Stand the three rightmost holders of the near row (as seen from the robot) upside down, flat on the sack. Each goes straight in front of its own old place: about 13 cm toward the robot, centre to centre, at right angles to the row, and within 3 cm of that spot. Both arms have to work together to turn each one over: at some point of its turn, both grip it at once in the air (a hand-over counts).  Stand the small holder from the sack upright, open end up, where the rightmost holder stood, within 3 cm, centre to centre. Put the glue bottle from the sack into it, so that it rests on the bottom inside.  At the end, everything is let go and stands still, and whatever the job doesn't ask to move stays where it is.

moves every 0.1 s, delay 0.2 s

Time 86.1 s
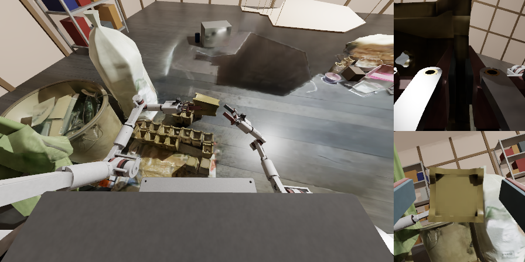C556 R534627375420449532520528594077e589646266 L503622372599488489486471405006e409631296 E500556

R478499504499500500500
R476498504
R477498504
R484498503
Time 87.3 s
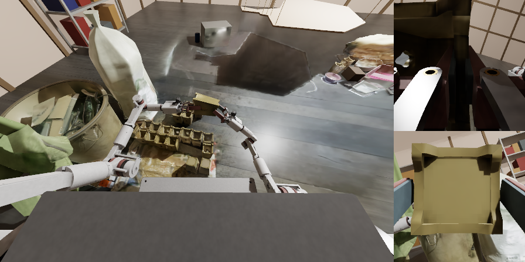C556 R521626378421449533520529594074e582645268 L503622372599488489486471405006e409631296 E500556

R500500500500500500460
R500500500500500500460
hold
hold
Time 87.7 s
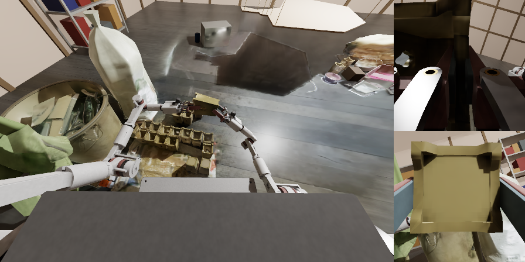C556 R520626378421449533520529594070e582645268 L503622372599488489486471405006e409631296 E500556

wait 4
L500500500500500500540
L500500500500500500540
L500500500500500500540
L500500500500500500540
L500500500500500500531
L500500500500500500518
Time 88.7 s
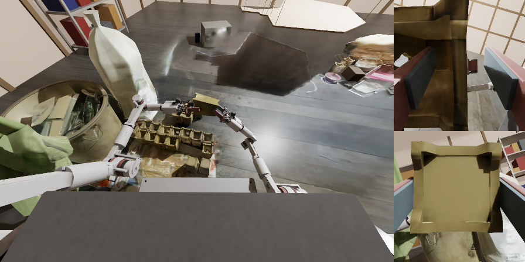C556 R520627378421449533520529593070e582645268 L503622372599488489486471405054e409631296 E500556

L500500500500500500505
hold
hold
hold
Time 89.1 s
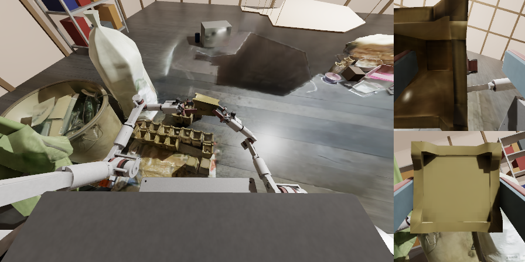C556 R520627378421449533520529593070e582645268 L503622372599488489486471405077e409631296 E500556

L495500501
L490500502
L480497506
L471494508501499500500
R498503499500500498490 L464486513505498501500
R495506497499500496490 L460479516508498501500
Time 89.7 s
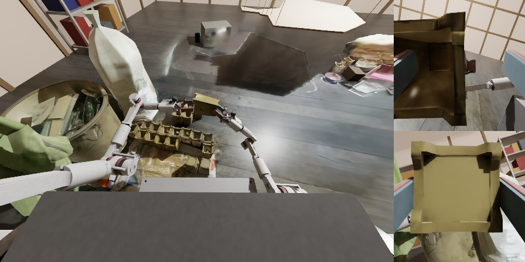C556 R520627378421449533520529593070e582645268 L498621373599487489486472405077e407630297 E500556

R489511494499499492490 L464472518511497501500
R484518491499498487490 L469468519512496501500
R477524487498498482490 L477471516511496501500
R472529484498497478490 L484475514511496501500
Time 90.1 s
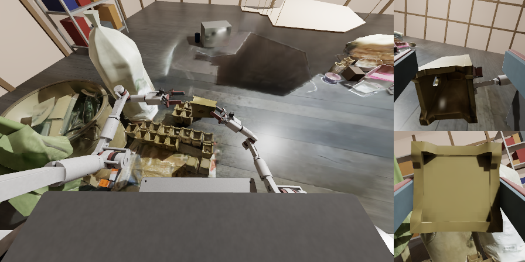C556 R516630377416458533522528593070e583646265 L481610381599490492490484402077e398626302 E500556

R469533482498496475490 L491484508507498500500
R468534482498497474490 L495491504503499500500
R468533481498497474490 L498496502
R468534481498496474490
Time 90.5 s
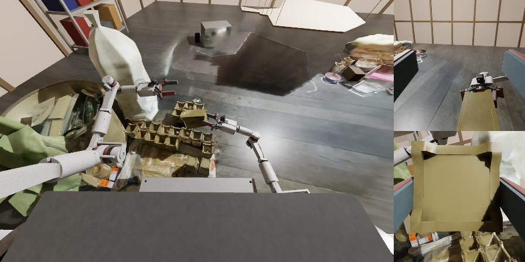C556 R505642371406486531527524593070e589648260 L475601385599491494494497400077e395622305 E500556

R468534481499496474490
R467533482498496474490e498497515
R467532482498496474490e490494521
R467529484499496475490
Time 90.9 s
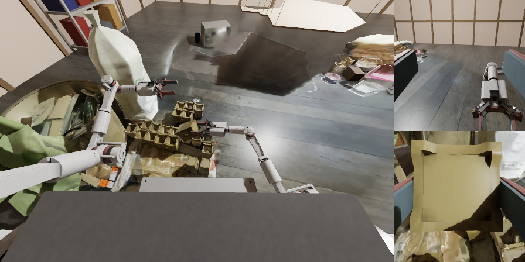C556 R489660362409532525531516594070e594648262 L475601385599491494494498400077e394622305 E500556

R466531483499496475490
R466531483499496474490
R467531483498496476490
R468532485498496478490
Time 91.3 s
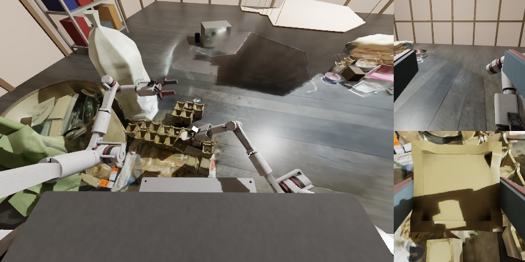C556 R476676355428567518531508595070e586644273 L475601385599491495494498400077e394622305 E500556

R474538488499497482490
R478541490500498486490
R487550493499499491490
R491554495499499495490
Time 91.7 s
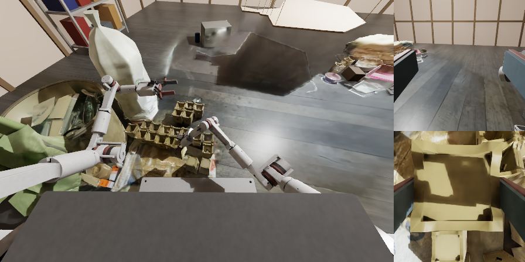C556 R464693349452587513528501596070e570637282 L475601385599491495494498400077e394622305 E500556

R497555497499499497490
R499551498e494499499
R501543499e495498500
R502538499
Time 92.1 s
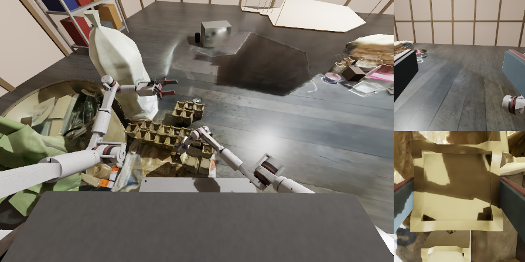C556 R461715348457590511527500596070e562635282 L475601385599491495494498400077e394622305 E500556

R499525499
R500517498
R500510500
R500505500
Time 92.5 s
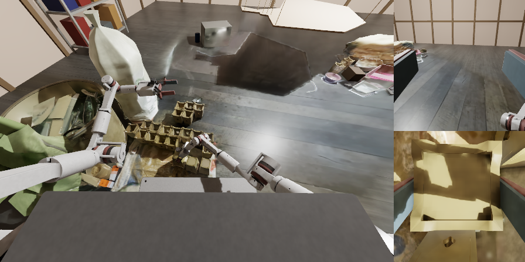C556 R461730347458590511527501596070e559634281 L475601385599491495494498400077e394622305 E500556

R499502500
hold
hold
hold
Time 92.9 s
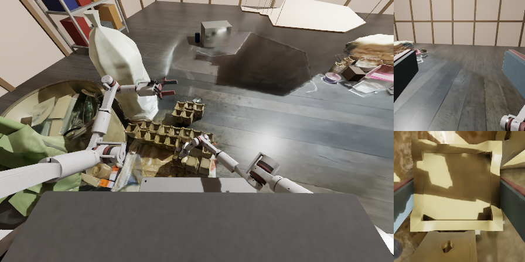C556 R461731348458590511527500596070e558633282 L475601385599491495494498400077e394622305 E500556

R501501500500500500514
R500501500500500500510
R500500500500500500508
hold
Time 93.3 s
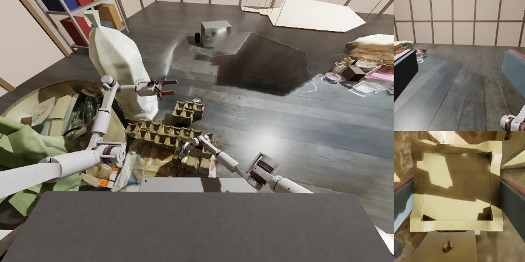C556 R461731348458590511527500596072e558633282 L475601385599491495494498400077e394622305 E500556

hold
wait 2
R500495500
R500490500
R501478500
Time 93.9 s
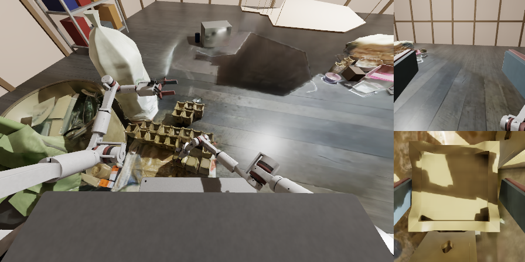C556 R461731348458590511527500596077e558634282 L475601385599491495494498400077e394622305 E500556

R502469500
R506460500
R510453498
R511458499
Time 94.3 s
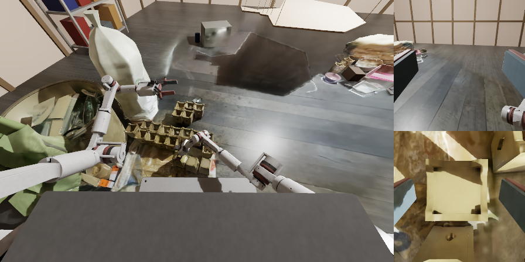C556 R461719347458590511526501596077e562635282 L475601385599491495494498400077e394622305 E500556

R511466499e519501508
R509477499e516500508
R507486501
R504494500
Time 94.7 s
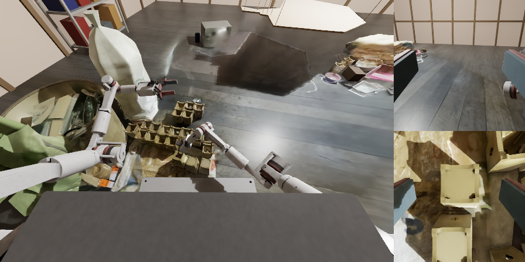C556 R465703346457590511527501596077e570636284 L475601385599491495494498400077e394622305 E500556

hold
hold
hold
hold
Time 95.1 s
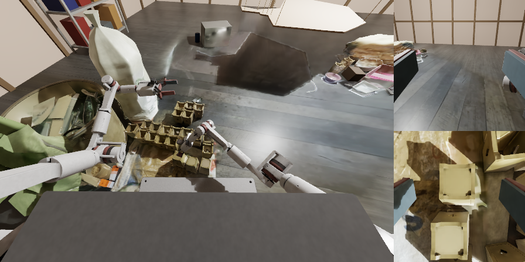C556 R467700346457590512526500596077e572636285 L475601385599491495494498400077e394622305 E500556

hold
hold
hold
hold
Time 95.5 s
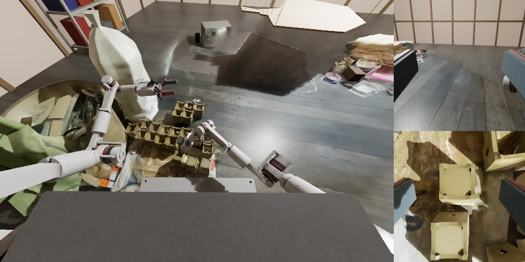C556 R467700346458590512526500596077e572636285 L475601385599491495494498400077e394622305 E500556

hold
hold
hold
hold
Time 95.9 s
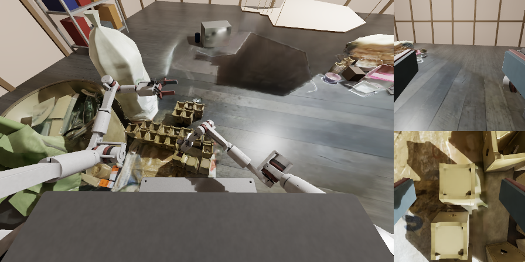C556 R467700346457590512526500596077e572636285 L475601385599491495494498400077e394622305 E500556

hold
hold
hold
hold
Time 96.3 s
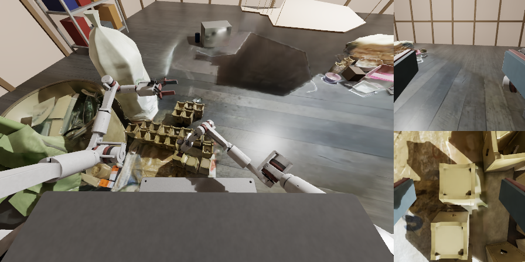C556 R467700346458590512526500596077e572636285 L475601385599491495494498400077e394622305 E500556

done
